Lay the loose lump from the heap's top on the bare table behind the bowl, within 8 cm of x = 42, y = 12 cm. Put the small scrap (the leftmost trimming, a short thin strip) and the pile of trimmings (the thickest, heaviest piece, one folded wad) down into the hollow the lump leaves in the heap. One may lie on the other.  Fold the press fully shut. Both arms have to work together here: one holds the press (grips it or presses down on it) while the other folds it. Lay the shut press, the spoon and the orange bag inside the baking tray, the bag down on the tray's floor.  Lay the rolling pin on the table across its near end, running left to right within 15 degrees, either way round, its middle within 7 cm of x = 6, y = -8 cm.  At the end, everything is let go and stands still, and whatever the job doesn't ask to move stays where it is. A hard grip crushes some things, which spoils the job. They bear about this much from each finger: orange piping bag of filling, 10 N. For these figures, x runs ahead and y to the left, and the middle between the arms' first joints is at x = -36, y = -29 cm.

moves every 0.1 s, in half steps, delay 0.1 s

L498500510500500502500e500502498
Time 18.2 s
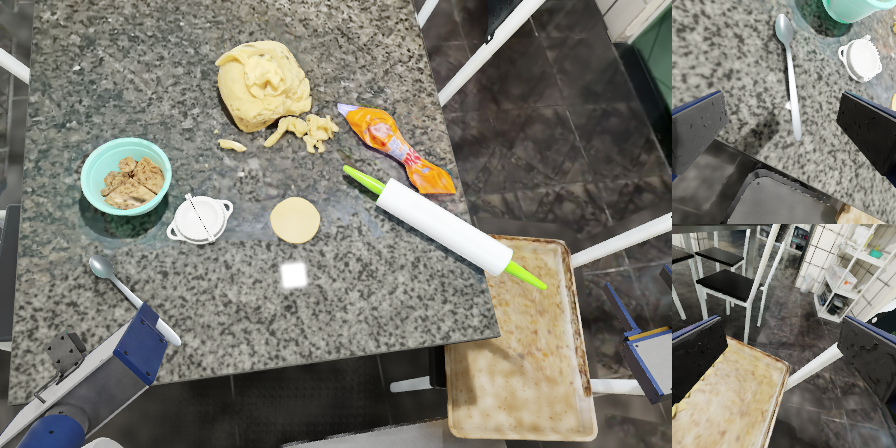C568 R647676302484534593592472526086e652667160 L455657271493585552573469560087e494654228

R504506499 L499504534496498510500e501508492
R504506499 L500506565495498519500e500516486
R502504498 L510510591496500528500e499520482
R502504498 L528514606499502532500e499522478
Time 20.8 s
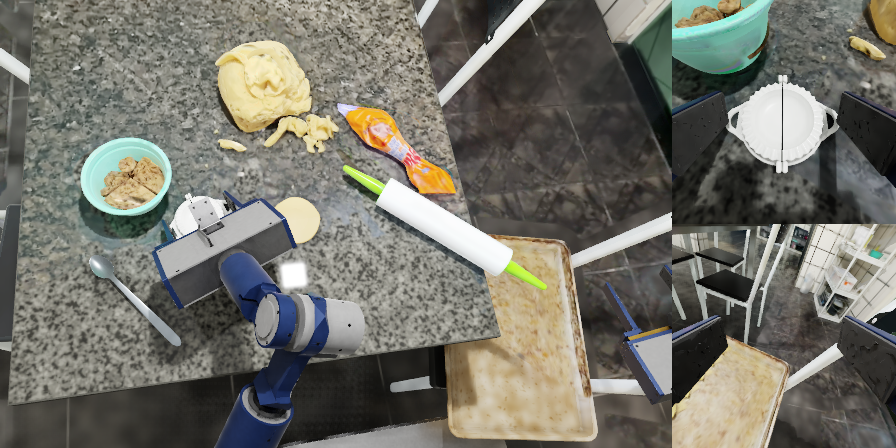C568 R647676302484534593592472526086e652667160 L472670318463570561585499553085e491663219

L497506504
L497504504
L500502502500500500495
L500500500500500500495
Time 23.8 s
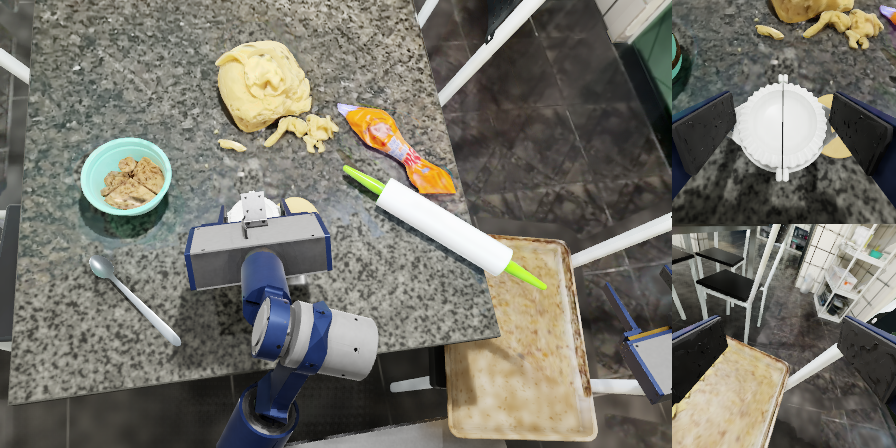C568 R647676302484534593592472526086e652667160 L496661316495577564599497511074e493658224

L622456460507576497500e501494508
L608454454510572500500e499494508
L591456451512562500500e499494506
L565464459512548502500e501496504
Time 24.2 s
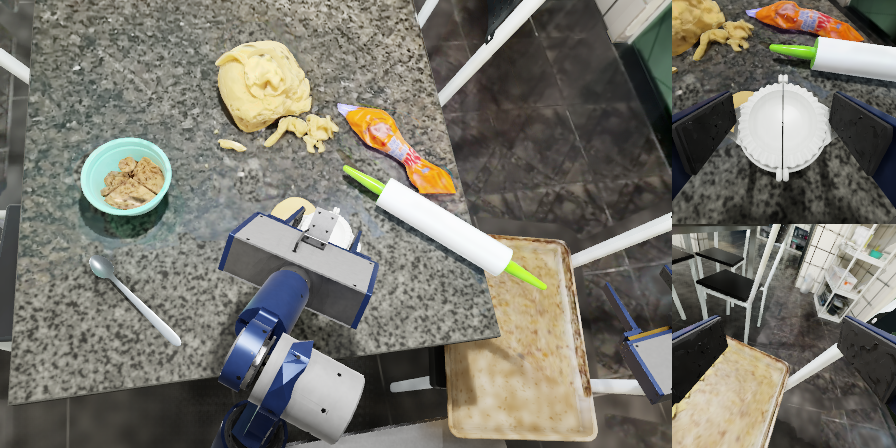C568 R647676302484534593592472526086e652667160 L521652307531573560590497457074e493657226

L538480476508528501500e499498504
L514494490502510500500e500500500
hold
hold
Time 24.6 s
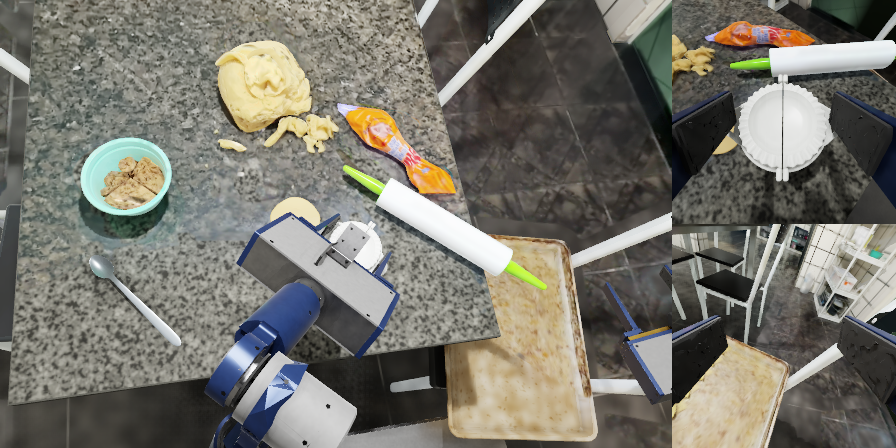C568 R647676302484534593592472526086e652667160 L528648302542571557581500441074e493656226

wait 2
R482496499502496502500e506500501
R436488494503484507500e521500497
R383478482504470513500e539498498
R348470462503460517500e553496496
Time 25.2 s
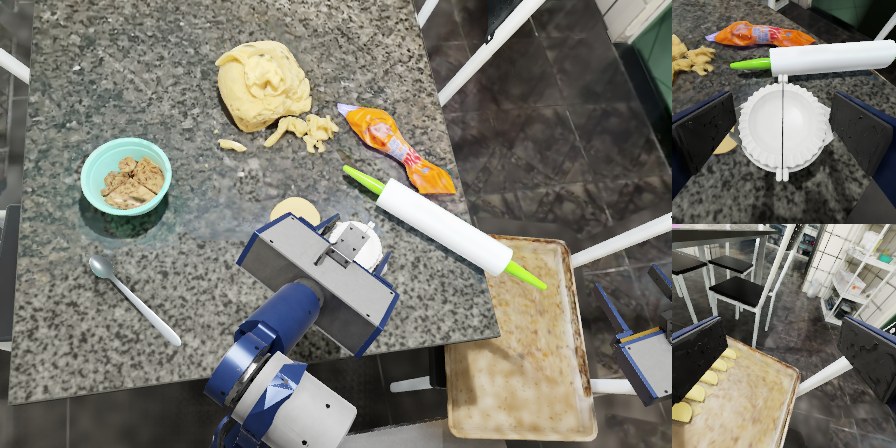C568 R638675301475532592591475533086e655666159 L528648302542571557581500441074e493656226

R330464437501454520500e563494498
R335464418499452522500e565490498
R360468411497458520500e559490499
R393474419496466516500e547490499
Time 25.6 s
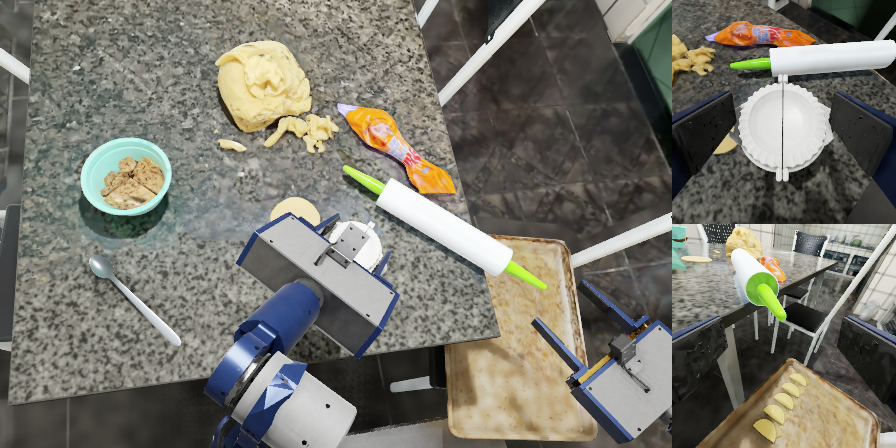C568 R603667286442525578578488562086e667665159 L528648302542571557581500441074e493656226

R440486446496480510500e530492501
R479496481499494504500e512496498
R496500497
hold
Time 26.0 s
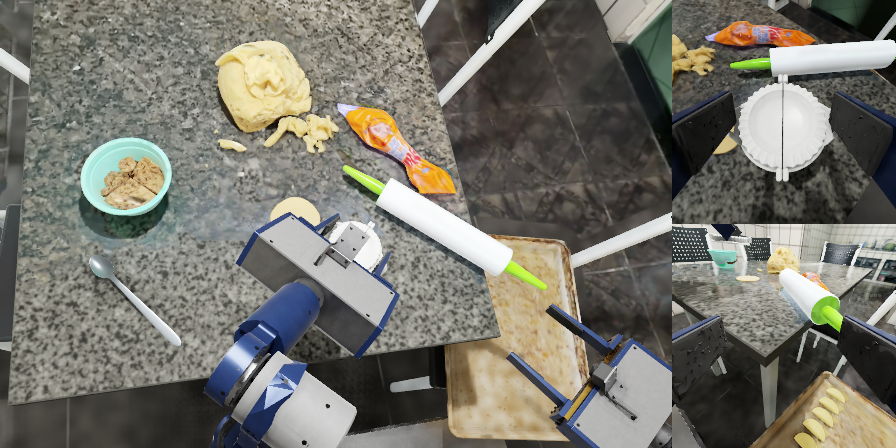C568 R592664277431522569570494571086e673664159 L528648302542571557581500441074e493656226

hold
hold
R495500503e497504506
R478502511495498503500e488516522
R456504522493494507500e475530547
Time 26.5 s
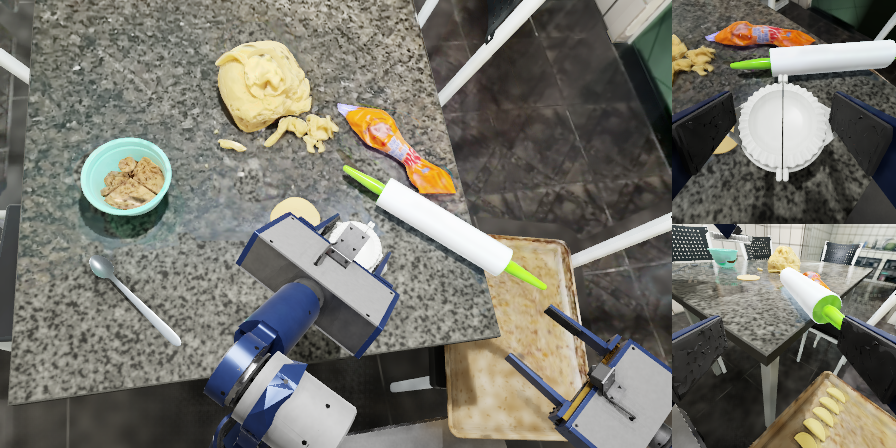C568 R591664277431522569570494571086e672665160 L528648302542571557581500441074e493656226

R434500532493492507500e463540567
R415494537489492508500e452544588
R401488537489490506500e446540603
R387480535491486503500e441534616
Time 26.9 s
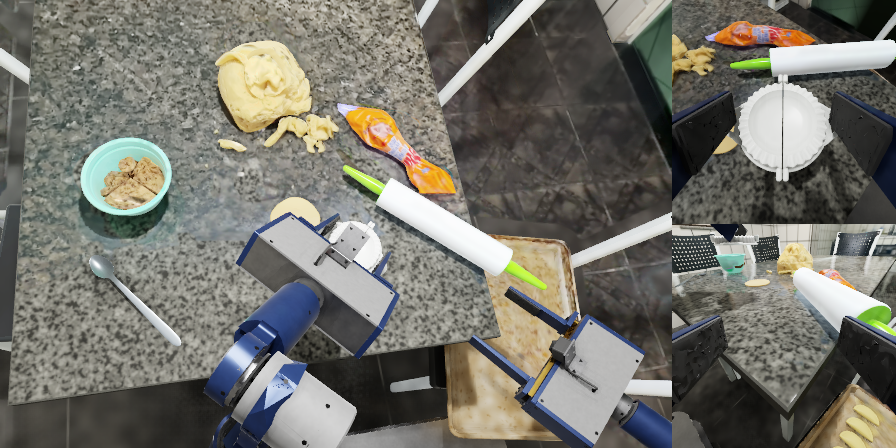C568 R575665284426524563566504575086e664672176 L528648302542571557581500441074e493656226

R379472534492486501500e438524628
R386464533495490495500e439510632
R395460524497492491500e440496626
R408454522504494488500e445484619
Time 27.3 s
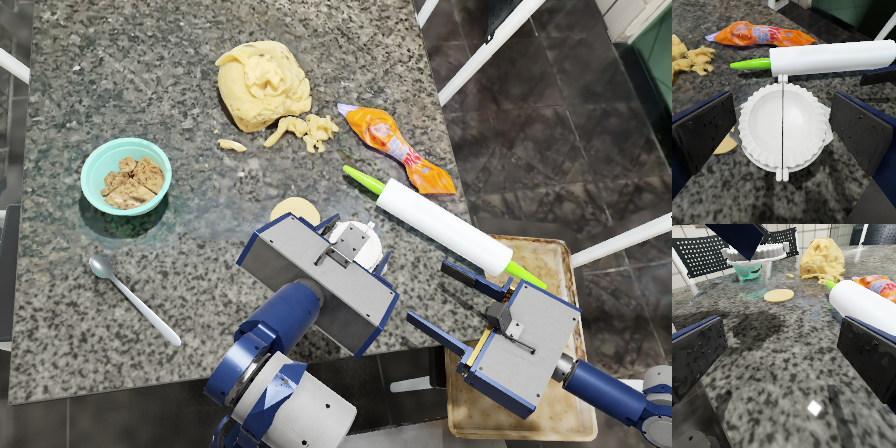C568 R551659290421529555559509580086e651676202 L528648302542571557581500441074e493656226

R422456520506498487500e452478604
R442458519508500489500e459474585
R459466514507502493500e472478560
R478480509505502497500e484486536
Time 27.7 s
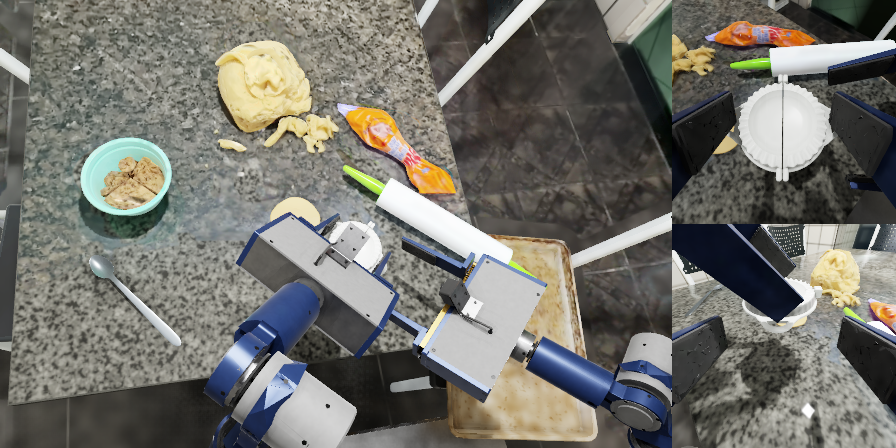C568 R536651294423533555559502581086e642672222 L528648302542571557581500441074e493656226

R491492503e494494513
hold
hold
hold
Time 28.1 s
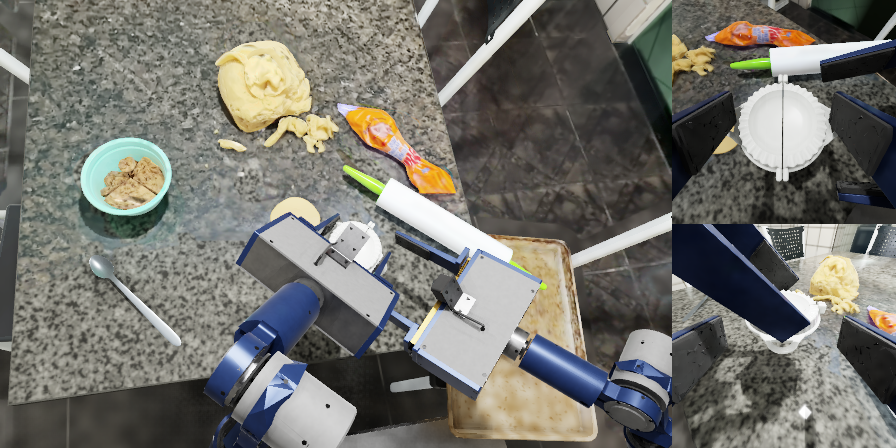C568 R534649295424533556559500581086e640671225 L528648302542571557581500441074e493656226

hold
R495504503
R493506505
R493506505
R493504505
R495504503
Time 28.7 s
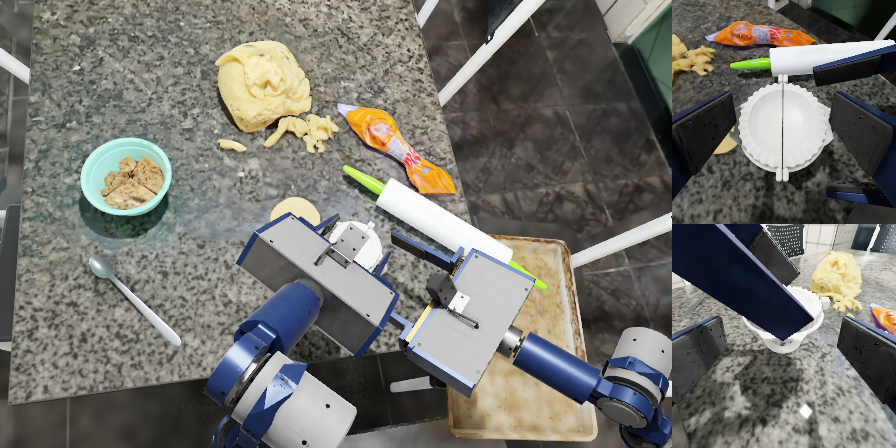C568 R533651296424534555559500581086e640671225 L528648302542571557581500441074e493656226

R495504503500500500495
R493504503500500500495
R493504503
R495504505
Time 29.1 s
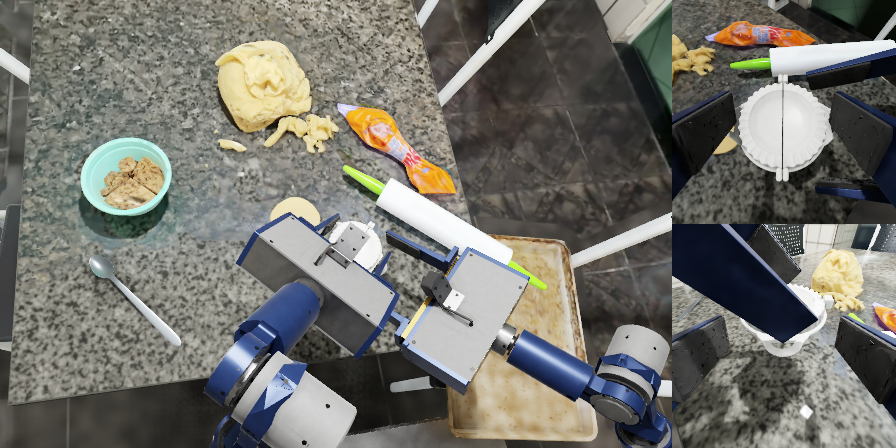C568 R531652296424534555559501581083e639671225 L528648302542571557581500441074e493656226

R495504505
R493504503
R493504503
R493502503
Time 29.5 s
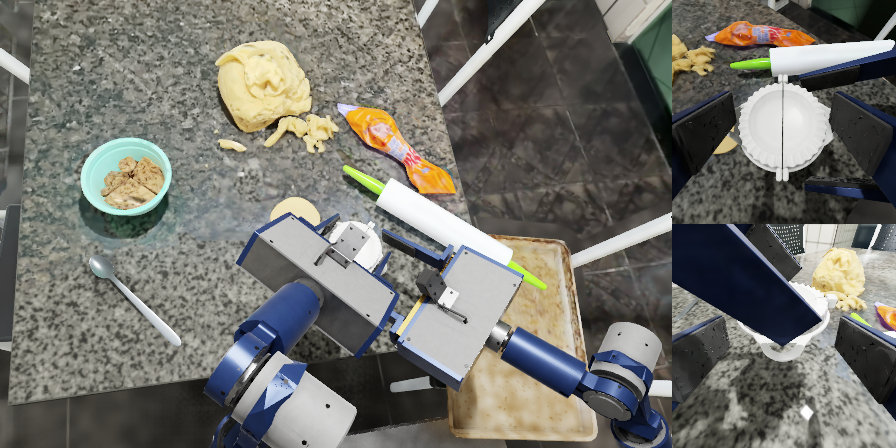C568 R530653297424534555559501581083e639670226 L528648302542571557581500441074e493656226

R493502505
R493502505
R498502502
R500500500500498500495
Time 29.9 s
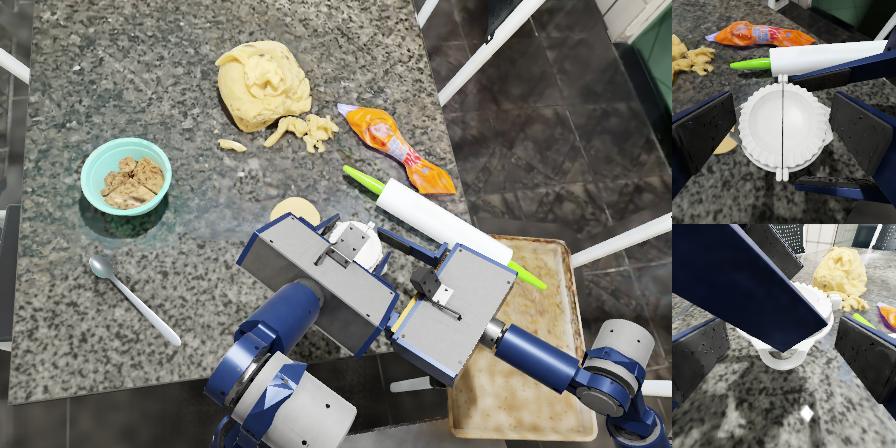C568 R529654298424534555559501581083e638670226 L528648302542571557581500441074e493656226

R500500500500498500495
R500498502502500500489
R500500500502500500489
R500500500500500500489
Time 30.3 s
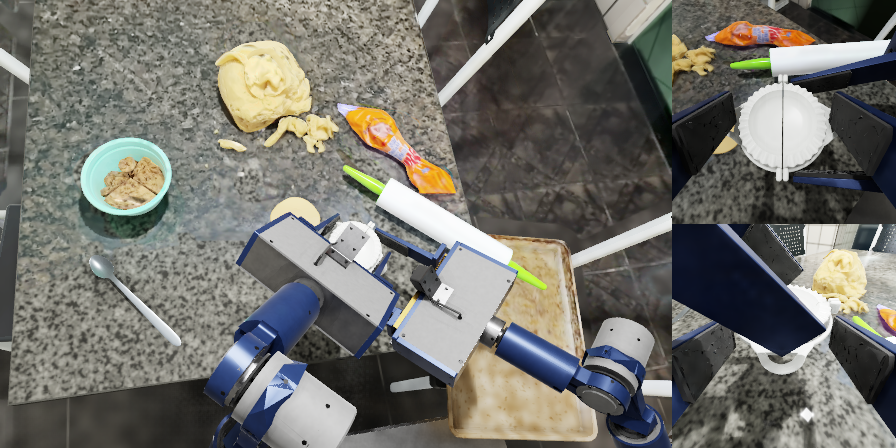C568 R529653299424533555559500581072e638670227 L528648302542571557581500441074e493656226

R500498500500500500489
R500498500500500500489
R500500500500500500495
R500500500500500500495
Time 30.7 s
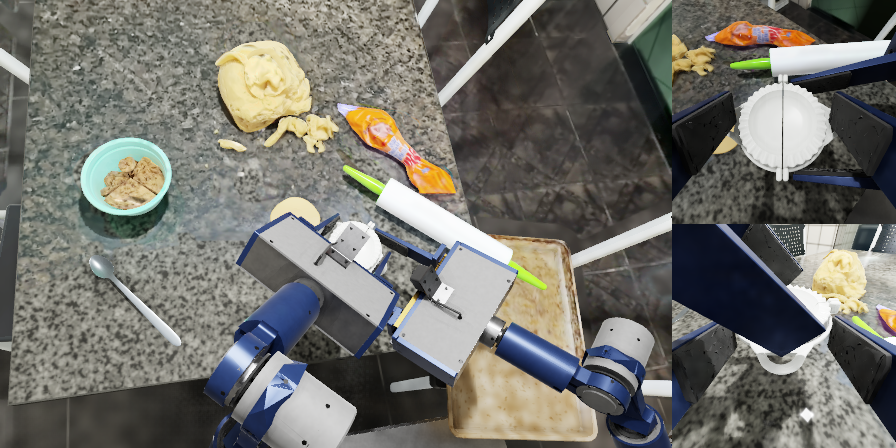C568 R529653299424533555559500581071e639670227 L528648302542571557581500441074e493656226

R500500500500500500495
R500500500500500500505
hold
hold
L500500500500500500514
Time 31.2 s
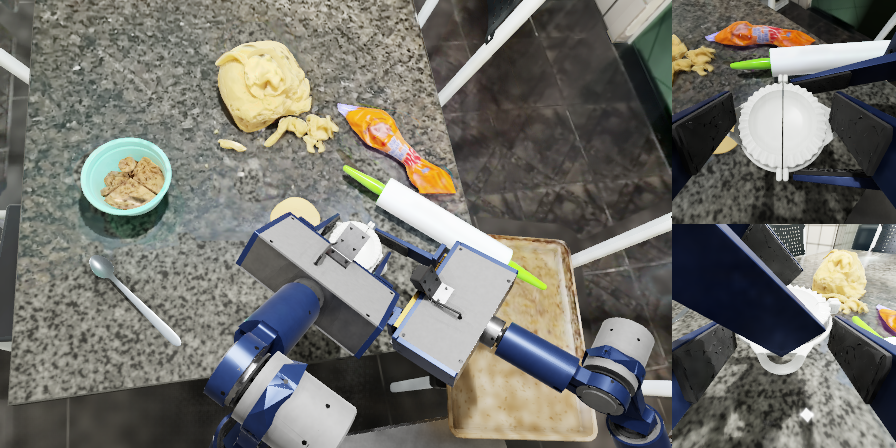C568 R529653299424533555559500581071e639670227 L528648302542571557581500441074e493656226

L500500500500500500508
hold
hold
hold
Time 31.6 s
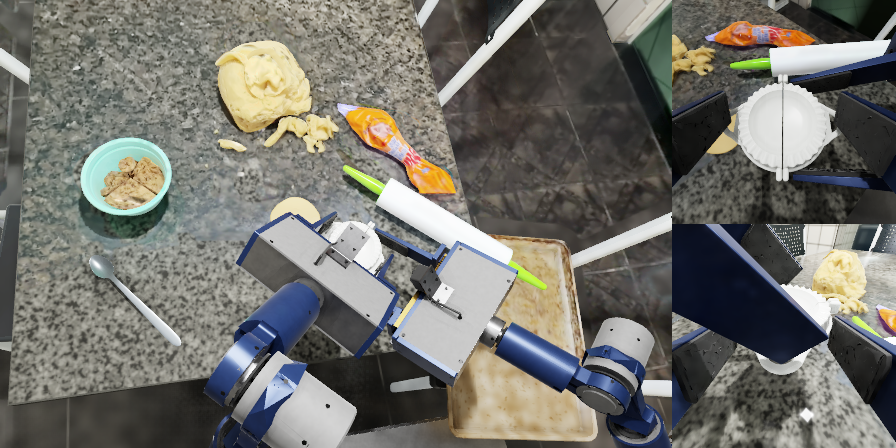C568 R529653299424533555559500581071e639670227 L528648302542571557580500441083e493656227

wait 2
L497490495
L492482489502498502500
L487484490504502501460
L483490493505506497460
L479496495505510495460
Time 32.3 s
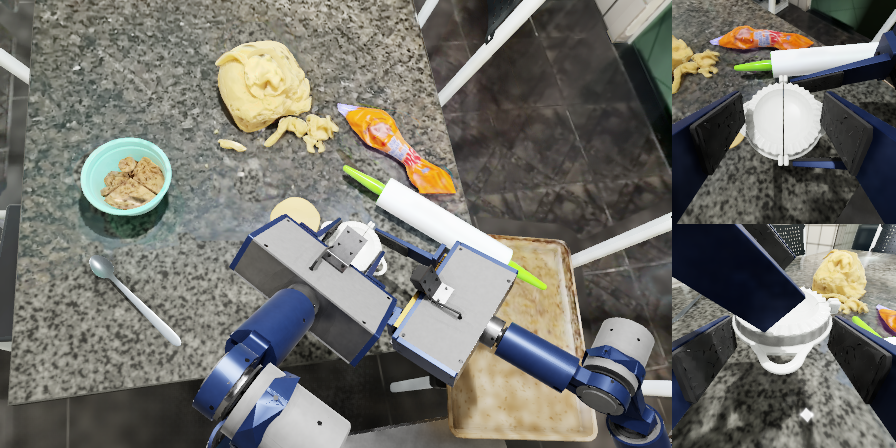C568 R529653299424533555559500581071e639670227 L526645300542570558580501440053e492656227

L476500496507514495460
L474502498507514493470
L474502498507514493487
L474500498507514493500
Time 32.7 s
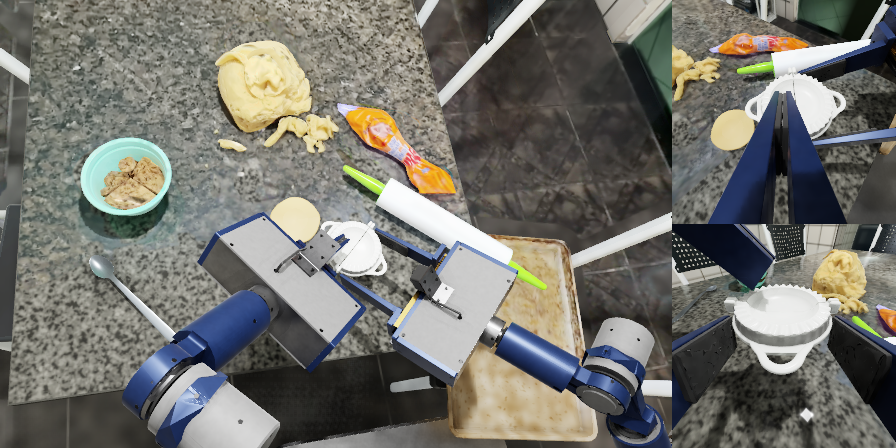C568 R529653299424533555559500581071e639670227 L521644300551565556573501432000e488658226

L474500496505516493500
L476502496505516493500
L476500498507514493500
L484512500505512497500
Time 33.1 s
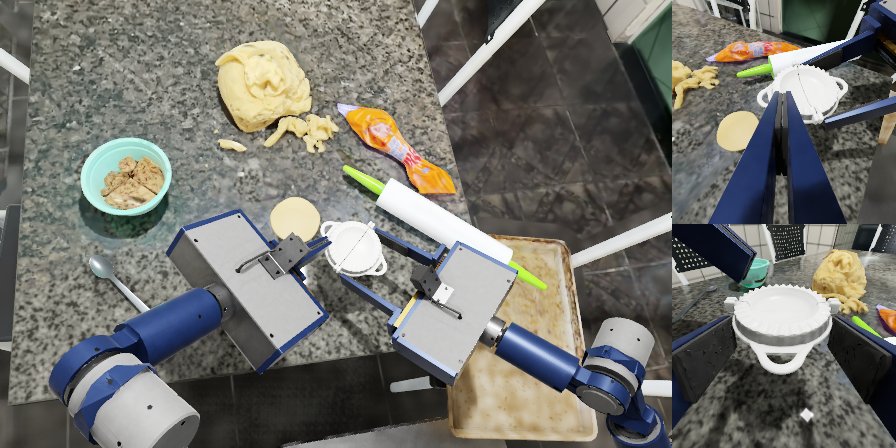C568 R529653299424533555559500581071e639670227 L515644299561559553565501424000e482659224

L494524501502510498500
L500526500500512498500
L498526500500512498500
L496526499500510498500
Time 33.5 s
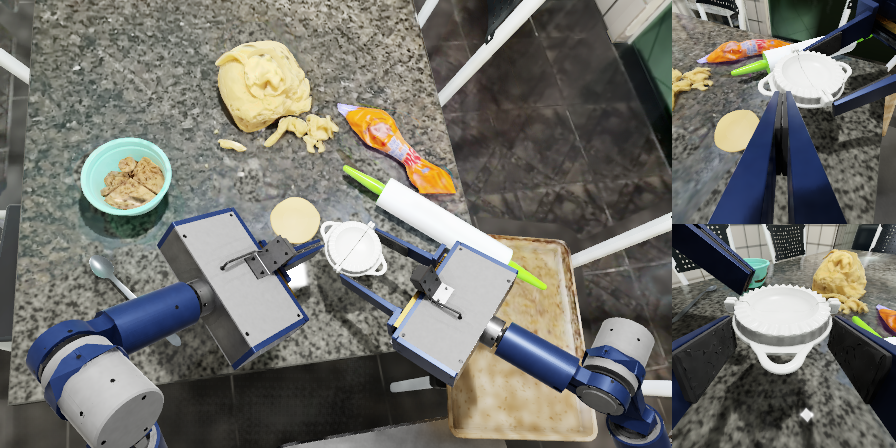C568 R529653299424533555559500581071e639670227 L514649299567557548557502418000e478661222

L496526499500510498500
L498526500502512498500
L498526500500512498500
L507512505
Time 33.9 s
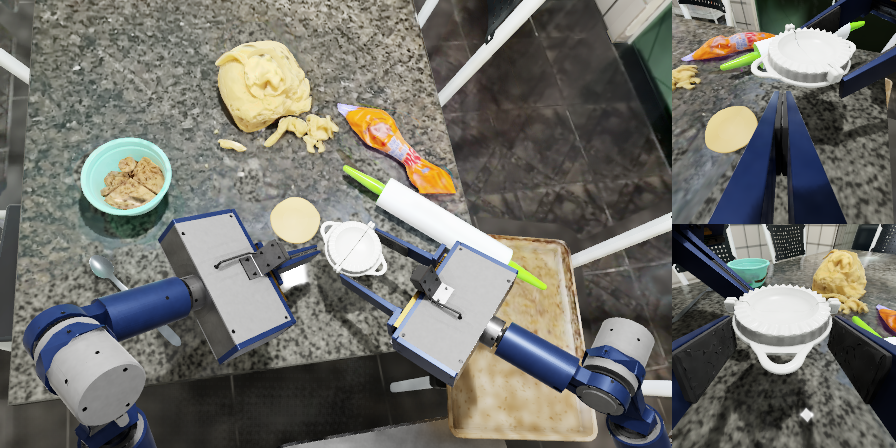C568 R529653299424533555559500581071e639670227 L513654299571556542550502413000e476662220

L519498509
L517488509
L511480508
L507476507
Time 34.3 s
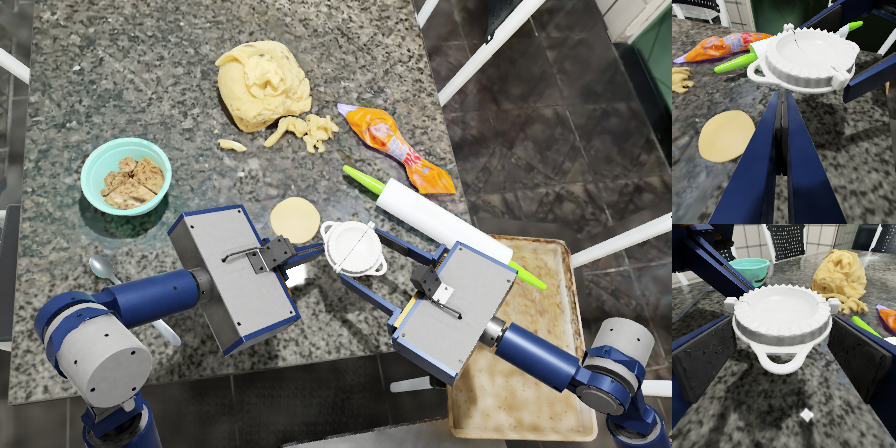C568 R529653299424533556559500581071e639670227 L515654300572556541549501413000e476661221

L507476505
L510474504
L508474503
L508474503
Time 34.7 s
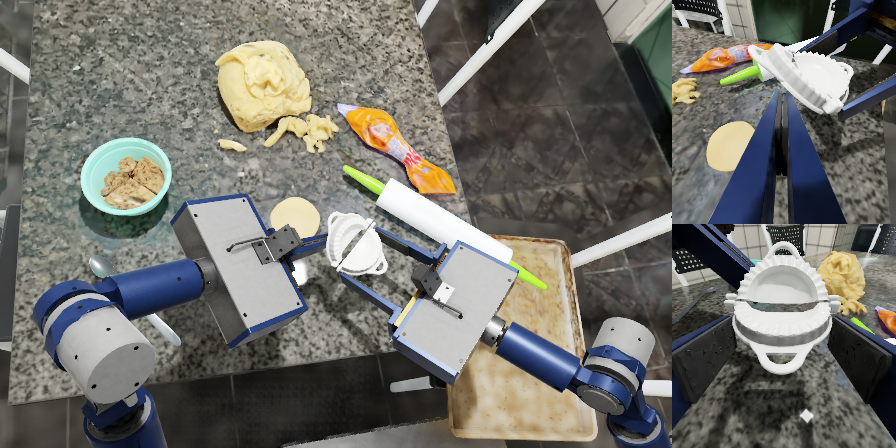C568 R529653299424533556559500581071e639670227 L517649302572556541549501413000e477659225

L510474502
L514476500
L516480498
L517482497
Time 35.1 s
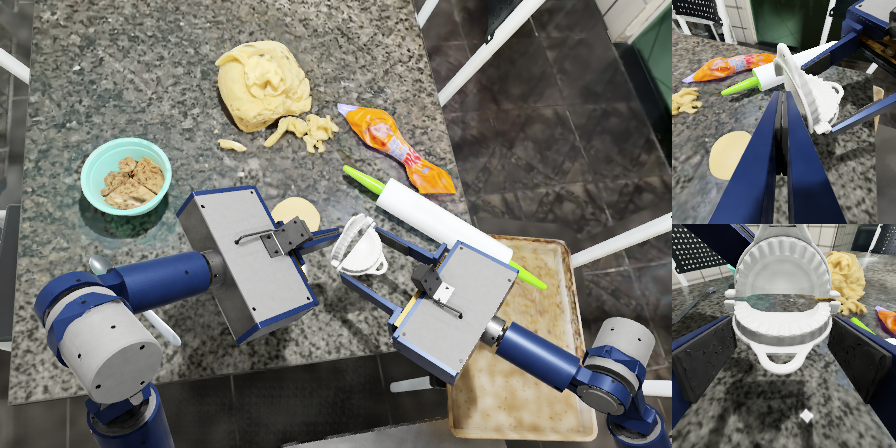C568 R529653299424533556559500581071e639670227 L520644302572556541549501413000e478656228

L519482495
L521486493
L521490493
L522492491
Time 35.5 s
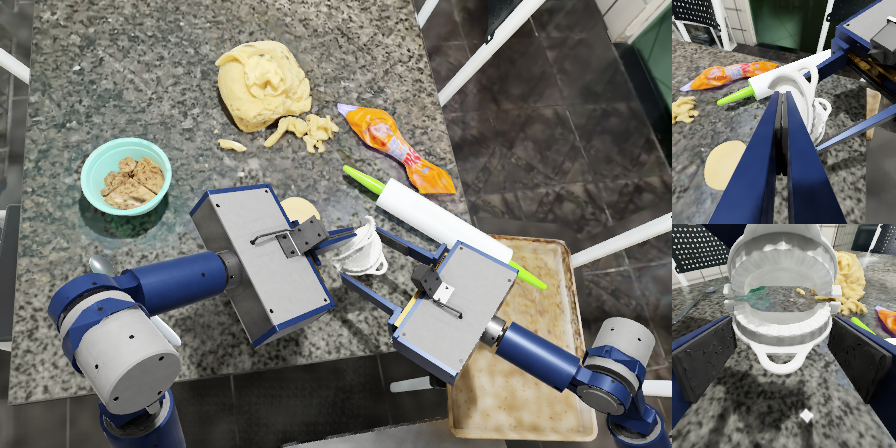C568 R529653299424533556559500581071e639670227 L524641301572556541549501413000e480655229

L524494488
L523500485
L520504487
L511504492
